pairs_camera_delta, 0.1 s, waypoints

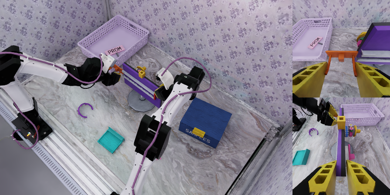R 57 -33 1089, -58 -8 81, 67 -61 42, 18. L -159 -124 1214, 55 -24 80, 75 55 -35, 58. Camera 1057, -1 -57 -82

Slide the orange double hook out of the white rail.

R: position x=-2 y=+2 z=-1 rotation rx=-0.2 ry=+0.3 rz=+0.1 grip=-1 | L: position x=-6 y=-2 z=-2 rotation rx=+1.0 ry=+1.0 rz=-0.4 grip=-5
